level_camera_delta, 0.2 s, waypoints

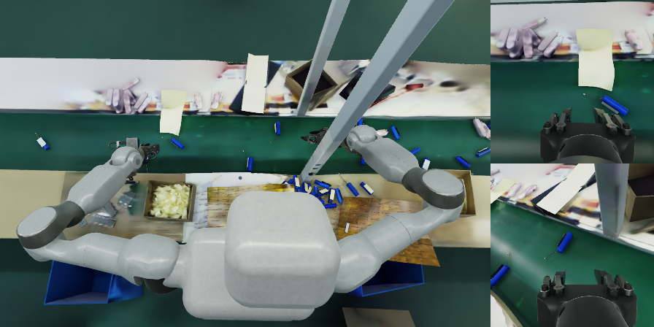R 269 1262 536, -50 78 37, 81 26 53, 55. L -416 1260 492, 2 83 56, 100 -1 -2, 42. Camera 1336, -1 95 30, 100 1 0

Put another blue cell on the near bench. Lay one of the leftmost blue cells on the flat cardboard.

R469503516499500501500 L480504475497497500501
